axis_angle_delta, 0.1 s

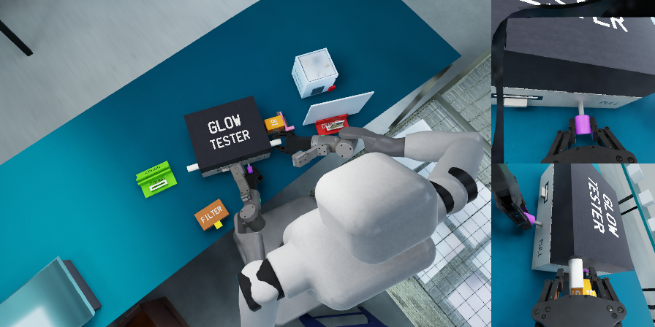R 383 -49 111, 55 70 -45, 70 -9 71, 39. L 345 72 30, 73 -34 -60, -12 -92 37, 22. Camera 64 237 1263, 24 -12 -96, -43 -90 1

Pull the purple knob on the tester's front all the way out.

right position: 0.0 0.0 0.0; rotation: 0.76 0.64 -0.12 0.2; gripper: 4.0
left position: -0.7 0.0 0.1; gripper: 0.3
